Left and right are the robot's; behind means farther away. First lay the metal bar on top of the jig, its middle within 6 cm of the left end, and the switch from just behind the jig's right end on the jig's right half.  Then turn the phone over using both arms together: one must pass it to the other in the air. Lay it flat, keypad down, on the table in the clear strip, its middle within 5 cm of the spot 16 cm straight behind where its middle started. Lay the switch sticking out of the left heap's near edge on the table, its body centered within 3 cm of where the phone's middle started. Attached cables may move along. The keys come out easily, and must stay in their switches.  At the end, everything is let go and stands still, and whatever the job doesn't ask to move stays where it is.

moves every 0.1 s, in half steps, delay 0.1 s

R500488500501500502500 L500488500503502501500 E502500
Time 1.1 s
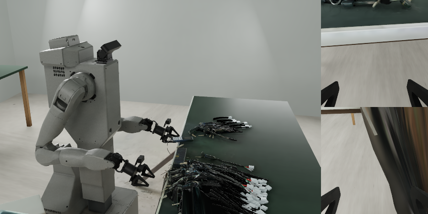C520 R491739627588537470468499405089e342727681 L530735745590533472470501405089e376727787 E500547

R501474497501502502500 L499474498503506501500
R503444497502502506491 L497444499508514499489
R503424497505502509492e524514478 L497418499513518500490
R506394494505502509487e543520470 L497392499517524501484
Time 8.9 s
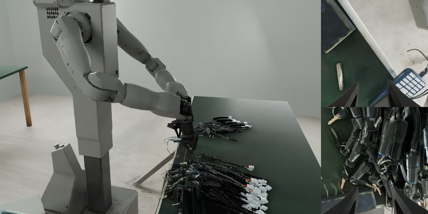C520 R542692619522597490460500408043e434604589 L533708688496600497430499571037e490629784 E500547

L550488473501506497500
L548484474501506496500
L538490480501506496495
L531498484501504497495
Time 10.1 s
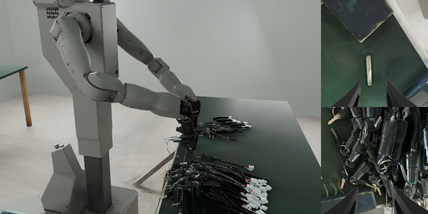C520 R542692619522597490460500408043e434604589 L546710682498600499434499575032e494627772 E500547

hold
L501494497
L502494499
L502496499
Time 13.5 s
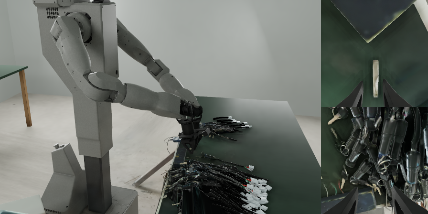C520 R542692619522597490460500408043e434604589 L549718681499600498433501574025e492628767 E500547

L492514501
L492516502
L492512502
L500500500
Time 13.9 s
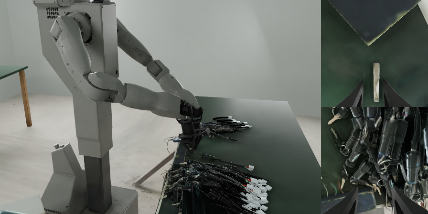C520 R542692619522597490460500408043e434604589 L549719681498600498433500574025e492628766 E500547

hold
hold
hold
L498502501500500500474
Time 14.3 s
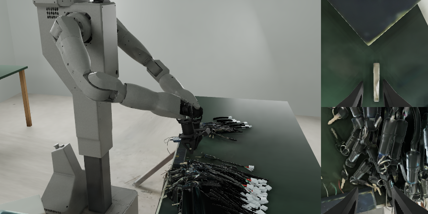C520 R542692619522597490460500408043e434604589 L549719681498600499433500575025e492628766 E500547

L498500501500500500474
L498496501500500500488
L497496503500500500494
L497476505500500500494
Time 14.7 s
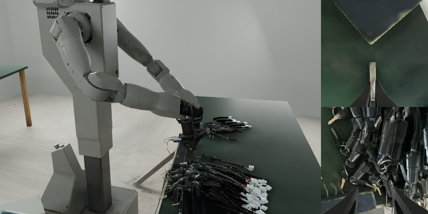C520 R542692619522597490460500408043e434604589 L549719681499600498433500575006e492628767 E500547

L497456503500500500494
L500446506
L507442508
L510460505
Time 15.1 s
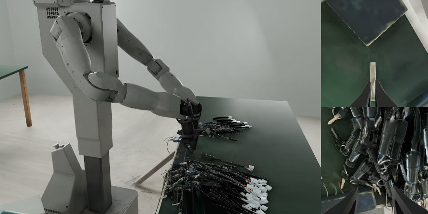C520 R542692619522597490460500408043e434604589 L547711681498600498434500575006e493627770 E500547

L508480504
L499494503
L497498503
L497498503
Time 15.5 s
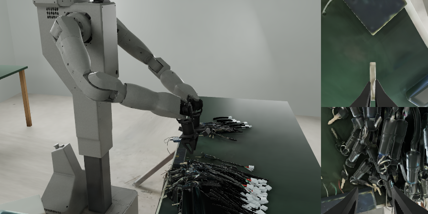C520 R542692619522597490460500408043e434604589 L549708680500600498434502575006e494626771 E500547

L497498503
L497498503
hold
hold
hold
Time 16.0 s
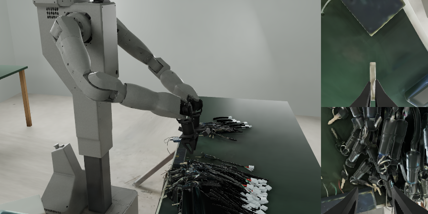C520 R542692619522597490460500408043e434604589 L549709681499600498434501575006e494626771 E500547

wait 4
L491498490499494503494
L481496479497490503494
L463496462495482506494
L444496444492476509494
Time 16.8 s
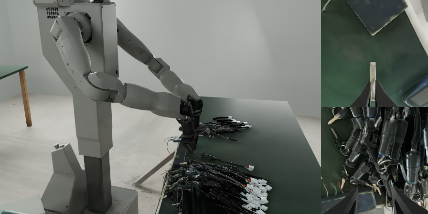C520 R542692619522597490460500408043e434604589 L547708680498600497427500568006e493627770 E500547

L449496447492484507494
Re507484496 L448498449492484507494
Re507484496 L450496449492476507494
R506490498 L459496456491482505494
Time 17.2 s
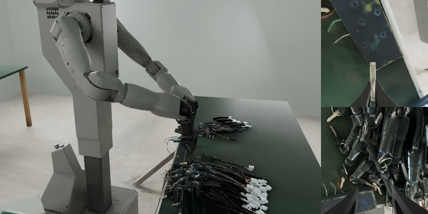C520 R540694620521597490461499408043e434604589 L537707670493599491417500555006e489631767 E500547

R508488498 L464508467495488504494
L469512468495488504494
L482516476496494501494
L490518488
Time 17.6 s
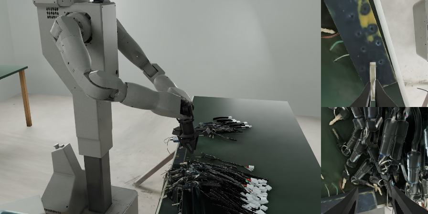C520 R542692620522597490460500408043e435603589 L531709664492599486413500549006e486634765 E500547

L499514498
L499506498
L501500497500500500519
L501498497500500500519
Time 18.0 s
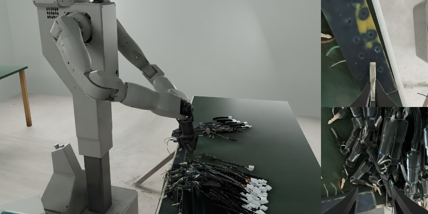C520 R542692619522597490460500408043e435602589 L531711664492599487413499549009e484635764 E500547

Re506488498 L499498498500500500514
Re505486496 L499496496
R504494501499504498500 L499488496
R504496501499508498500 L499478498
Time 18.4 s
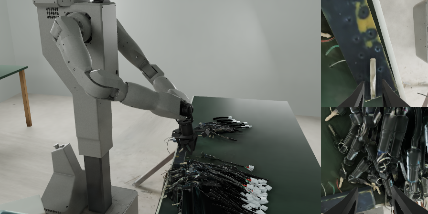C520 R542693619522597490459499409043e435602589 L531711664492599487413499549022e485635765 E500547

R497502505499516498500 L501468508496496499500
R497506509499522498500 L503458516494490500500
R494508513499526496500 L508470539488480502510
R492512515499528496500 L503488556484472501510
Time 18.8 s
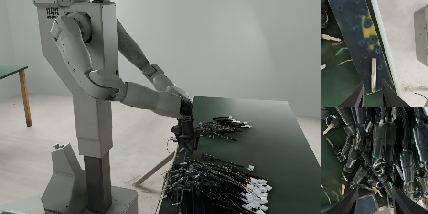C520 R542692617523596484445499416043e435602589 L532702663493597479410503544027e483636770 E500547

R492512521499530496495 L493506569484468503512
R494512521499530498495 L483514573485470505508
R503500516497528497500 L485510566483470505512
R518484509497530490500 L488502561480468504509e413520557
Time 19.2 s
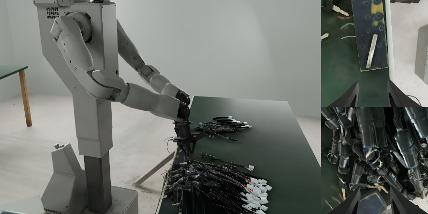C520 R538697621520596479428500430038e437601590 L532703675498594465403506522041e474640784 E500547

R520482508497530490500 L490500560480468504512e403502546
R502496512497530497500 L484500562478468505508e395486540
R487520525499524498500 L478500564477466505511e394496544
R489528537505520496500 L480502567477464505508e395508546
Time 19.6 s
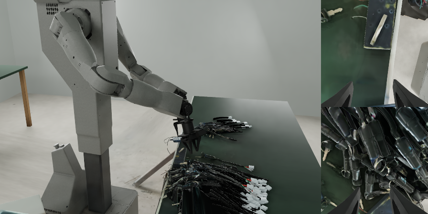C520 R543695621523594473416506446038e440599594 L534701686506588453400507500055e459642792 E500547

R497536537506512494500 L481504565477464505512e398516543
R500540532506504492500 L482506561480468504508e406516534
R498534521502500493500e479546526 L481506546486478502500e430510523
R494530513e475548527 L483504531490486503508
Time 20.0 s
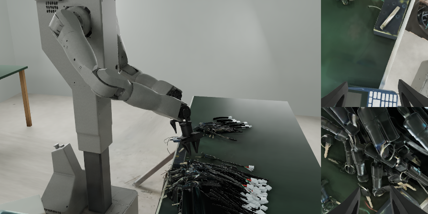C520 R544700626528593476414513451038e439604599 L533702698516582445403504478065e444644798 E500547

R488534514 L487498519490488503508
R482536516 L499490517490488501500
R491524511501500502500 L499494517492490501500
R499512509e487526519 L493498513494492502500
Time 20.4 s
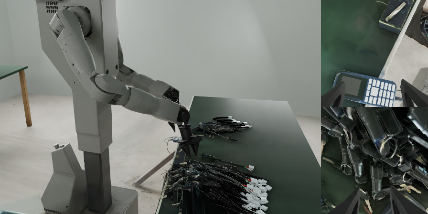C520 R543705627527593476413513452038e436611602 L532701701520578441405502470072e436645800 E500547

R501508508e485526519 L492500507496494501500
R491516511 L496498508496494501500
R484526516 L499494511494492500500
R491518511 L500494513496492499500
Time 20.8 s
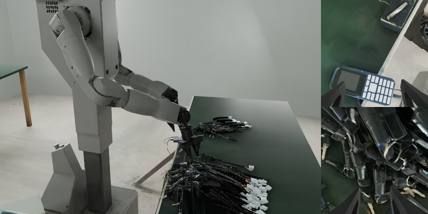C520 R544706627528593476413514452038e435614604 L532701703523576439406501466072e433646800 E500547

R496508508e495510510 L494498506
R499502509e494510508 L493498498
R495506510 L497496497
R491508511 L499496498
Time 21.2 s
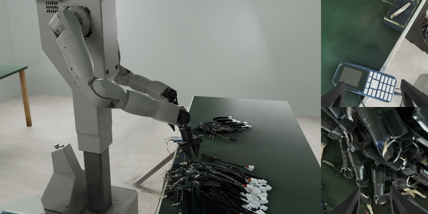C520 R544706627529593476413515453038e434615605 L531701704524576439407501464072e431646800 E500547

R495504510 L500496500
R500498506 L500496500
R501496504 L500496500
hold
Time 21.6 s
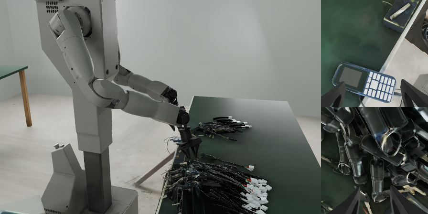C520 R544707628528593476414514452038e434616606 L531701704524576439407501464072e431646800 E500547

hold
R501504502502498499495
R501512504502498499495 L500498500500496500500
R501520504 L500500500500490500500
R499526504 L497502499498486501500
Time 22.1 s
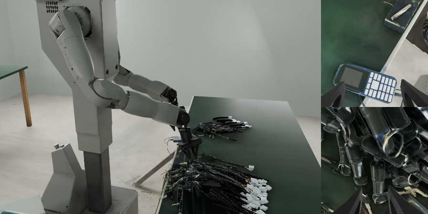C520 R544709628529593476414514452033e434617607 L532701704526575440408501461072e429646799 E500547

R497528505e493522523 L497504497499482503500
R497528505e491524526 L495504497499478503500
R492528507 L497502497500474500500
R494522506 L494504495498474501500
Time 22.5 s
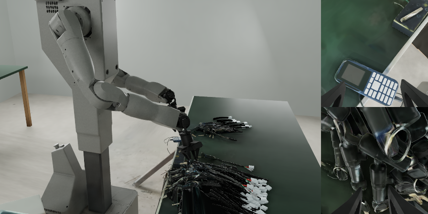C520 R544714628528593477414514452033e434619610 L533701705536575445415502447072e423648793 E500547

R499510503 L492506494499474503500
R500504500 L492506496499472503500
L495504497498472501500
L494504495499474503500
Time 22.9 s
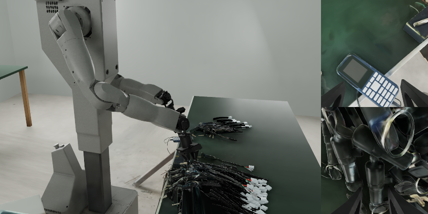C520 R544715628528593477414514452033e434620612 L532703705546575452427501432072e413650784 E500547

R500500500500500500467 L492506496501474502500
R500500500500500500467e494506506 L497504497500472500500e455496432
R499498503500500500482e492508507 L496504495498472501500
R494502502500500500482 L494504494499474503500
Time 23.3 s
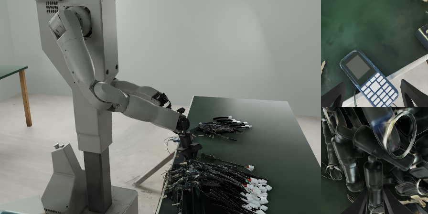C520 R544715629529593477414514452019e434621612 L532704705555575462441501419072e405650772 E500547

R501480497500500500482 L494504494499474503500
R503462497 L497506499501472502500
R506466498e495494491 L496504499500484500500e492496488
R505480496e497496497 L494502494e508500527
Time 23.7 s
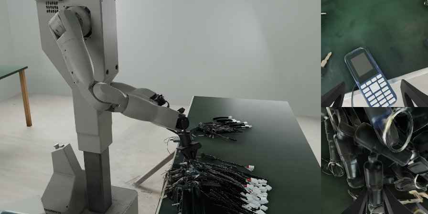C520 R543713629528593476414513451019e433621611 L532704703560575471457500410072e400649762 E500547

R505470496 L500504506500490500500
R506472498e498492492 L512502525506486498500e504498505
R505482496e498494494 Le510500518
R506470494 L493500483498492501500
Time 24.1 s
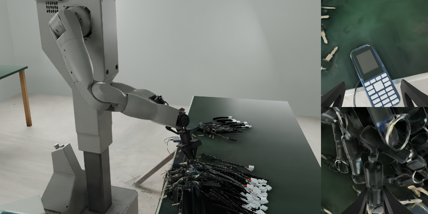C520 R544711630528593477414514451019e433620610 L530705702560575473460499408072e400649763 E500547

R508470493e499490492 L507500510502488499500e505498503
R510476491e500492494 L507500508e512500519
R508478493507500502490 L499500492498492501500
R505484494505500503490e499494496 L507500510503490497500e505498503
